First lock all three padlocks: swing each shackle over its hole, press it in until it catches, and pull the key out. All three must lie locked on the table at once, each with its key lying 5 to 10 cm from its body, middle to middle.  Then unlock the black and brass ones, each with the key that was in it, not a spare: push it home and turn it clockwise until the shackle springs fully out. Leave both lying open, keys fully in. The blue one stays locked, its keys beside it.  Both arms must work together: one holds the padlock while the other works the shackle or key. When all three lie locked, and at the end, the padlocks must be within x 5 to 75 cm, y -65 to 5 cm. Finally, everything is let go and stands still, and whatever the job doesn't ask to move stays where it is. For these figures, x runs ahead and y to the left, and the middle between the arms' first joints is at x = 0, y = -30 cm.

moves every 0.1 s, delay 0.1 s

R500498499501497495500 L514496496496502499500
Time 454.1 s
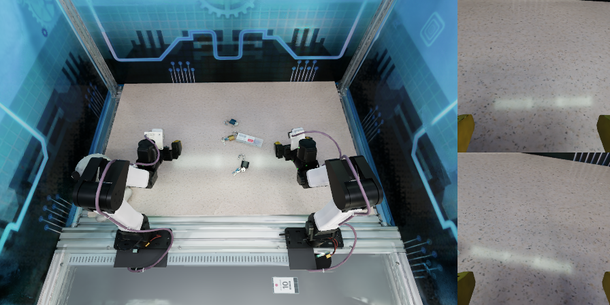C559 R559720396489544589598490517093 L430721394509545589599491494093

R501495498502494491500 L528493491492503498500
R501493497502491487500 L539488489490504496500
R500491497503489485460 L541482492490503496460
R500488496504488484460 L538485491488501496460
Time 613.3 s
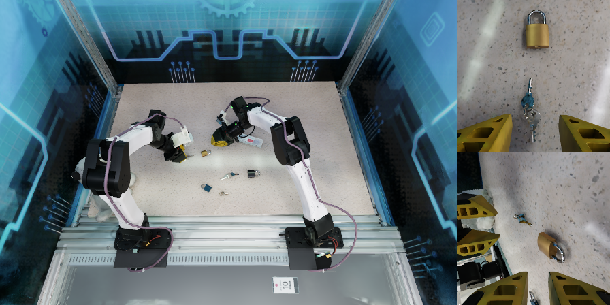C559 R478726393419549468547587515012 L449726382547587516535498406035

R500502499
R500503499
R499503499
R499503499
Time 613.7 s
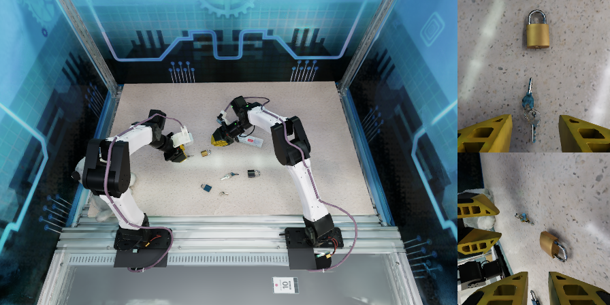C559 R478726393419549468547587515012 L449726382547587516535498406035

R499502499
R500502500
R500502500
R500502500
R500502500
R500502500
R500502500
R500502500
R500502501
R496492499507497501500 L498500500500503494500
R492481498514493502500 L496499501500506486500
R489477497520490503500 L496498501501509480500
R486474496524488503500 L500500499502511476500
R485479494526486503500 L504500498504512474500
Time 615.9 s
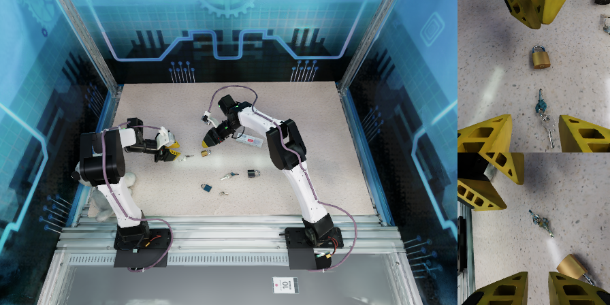C559 R468722389425558470522566572012 L445724385582553520523501403035

R485503499529486504500 L505503496498502496500
R485503499529485504500 L504504496498502497500
R486504498528485504500 L503504497498501498500
R486503498528485504500 L502502498
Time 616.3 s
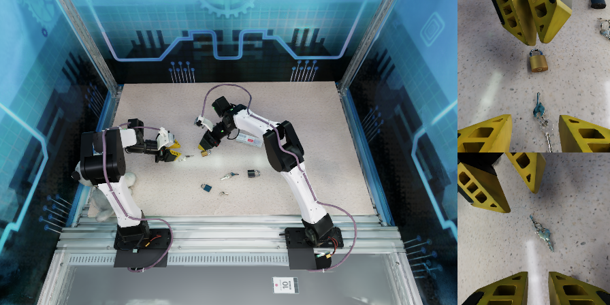C559 R463723387426561473508548587012 L446724384584550519522500402035

R486502498528486504500 L501500498
R486504498527486504500
R487504498526487503500
R490503500521490503500
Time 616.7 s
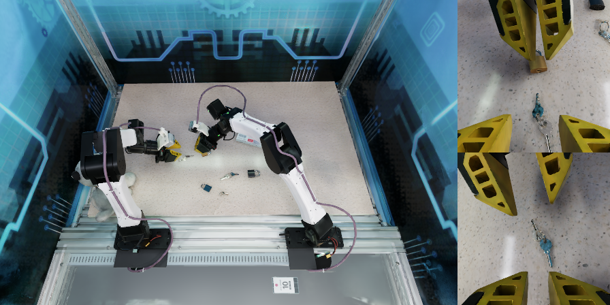C559 R459724386427564476492527596012 L446724384585550519522499402035

R492505500518492502500
R494505501515494502500
R494506501514494502500
R493507500514494501500
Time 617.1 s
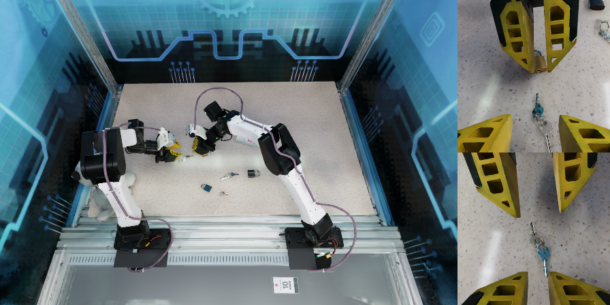C559 R458726385427565478484515598012 L446724384585550519522499402035

R492507499514494501500
R494507499511496501500
R496507499508498500500
R498505501505499500500
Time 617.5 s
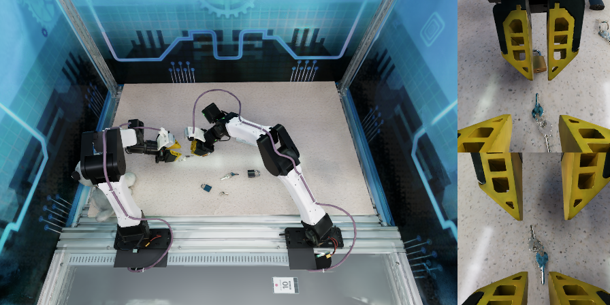C559 R456727385427566480479507598012 L446724384585550518522499402035

R498503501505500500500
R498503501504500500500
R498503501504500500500
hold
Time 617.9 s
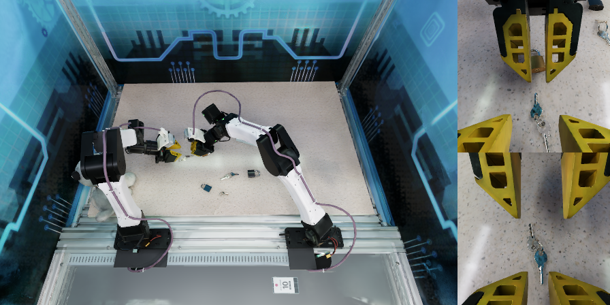C559 R456728385427566481479505598012 L446724384585550518522499402035

hold
hold
R500497500
R501496501
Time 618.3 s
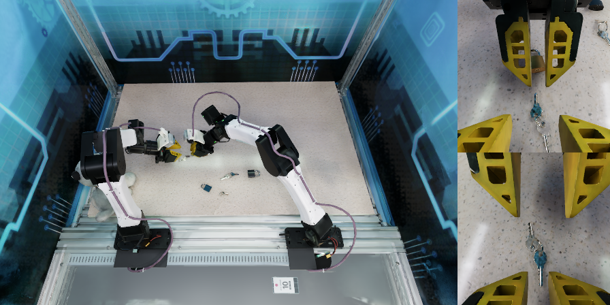C559 R455728385428567482478503598012 L446724384585550518522499402035

R501497500
hold
hold
hold
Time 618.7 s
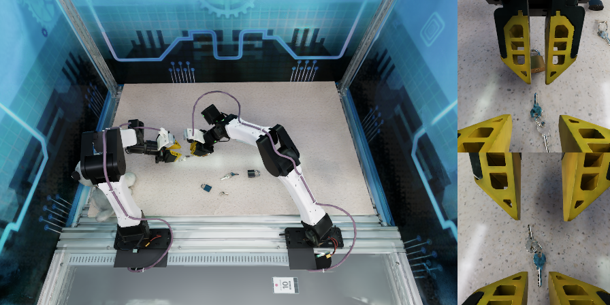C559 R455727385427566482478502598012 L446724384585550518522499402035

hold
R499505499
R497510498
R496513497
R495516496
R495516496
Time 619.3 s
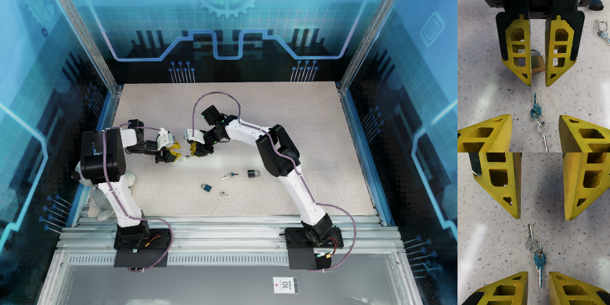C559 R455728385427566483478501598012 L446724384585550518522499402035

R496517497
R498519499
R499520499497501498500
R500520499497501498500
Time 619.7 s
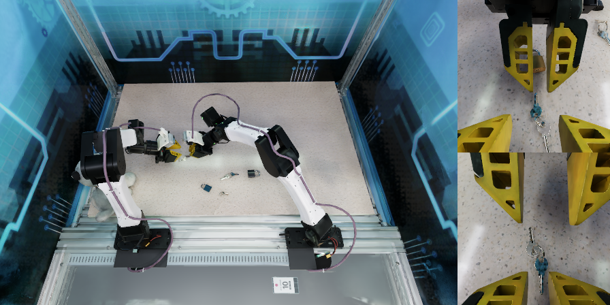C559 R454729384426565483477500597012 L446724384585550518522498402035

R500521498497501497500
R500522498496501497500
R501523498496501497500
R501525497496501497500
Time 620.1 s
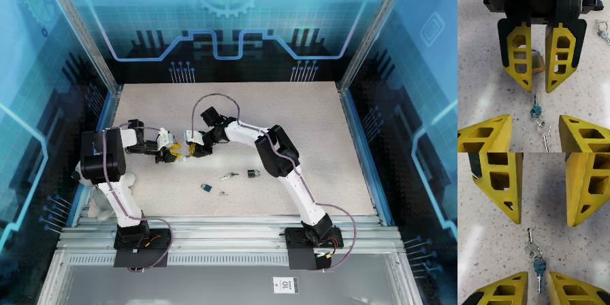C559 R454729385426565484477499597012 L446724384585550518522498402035

R501527497496501497500
R501527497496501497500
R501526497496501497500
R501525497495501497500
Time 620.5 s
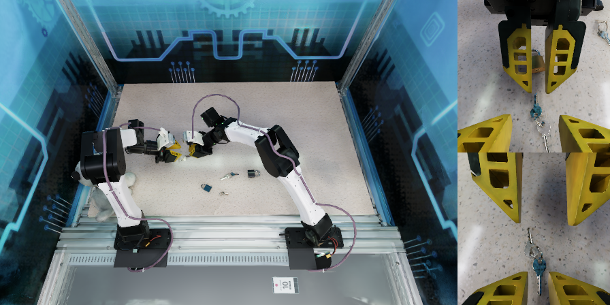C559 R454729385425565484478498597012 L446724384585550518522498402035

R501525497495501496500
R501525497495501496500
R501525497495501496500
R501523497495501496500
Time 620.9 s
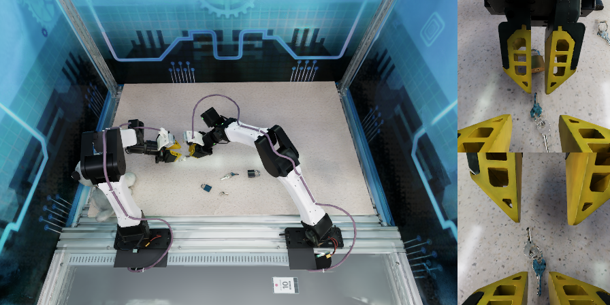C559 R454731384426565483478499597012 L446724384585550518522499402035

R500518498496501497500
R499507499
R499502500
R500502500
